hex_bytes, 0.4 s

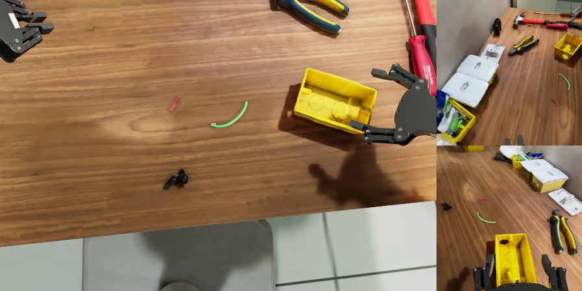R 259 737 192, -78 49 39, 41 -7 91, 70. L -181 694 276, 64 69 34, 45 2 -89, 11. Camera 845, 6 98 17, 100 -7 0

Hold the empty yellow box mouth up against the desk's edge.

74F7248968B07976C50008348AD8E06E96EE939DA7
